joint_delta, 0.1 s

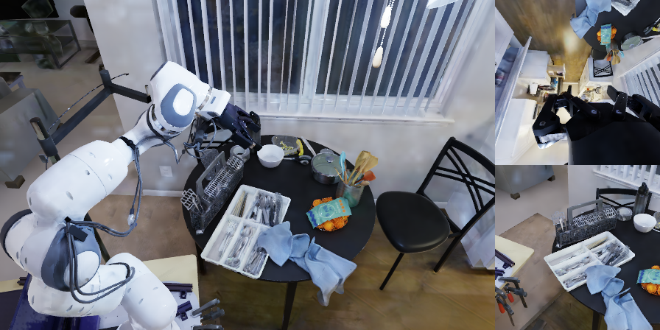R joints 38 -35 12 -123 -37 115 67, 289 -385 774, -11 -75 -66, 99 -13 -1, 84. Camera -482 -216 1399, 72 -12 -68, -17 -99 0

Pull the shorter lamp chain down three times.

R474453523491403530533503
